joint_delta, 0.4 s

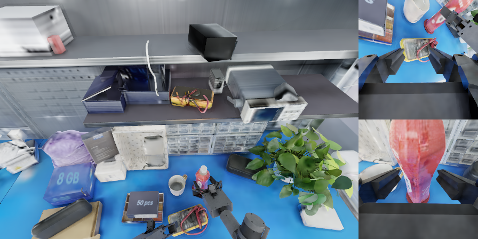R joints 94 -96 -120 -81 -52 35 66, 505 -112 111, 85 25 -47, 28 -96 -1, 73. L joints 88 90 -13 -101 33 68 -112, 301 49 130, 47 -45 -76, 5 -85 53, 50. Torso joints 111. Base. Camera 104 4 926, 72 0 -70, -1 -100 -1

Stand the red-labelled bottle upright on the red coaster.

R480512479462503524497501 L500500500500500500500499 B500500500
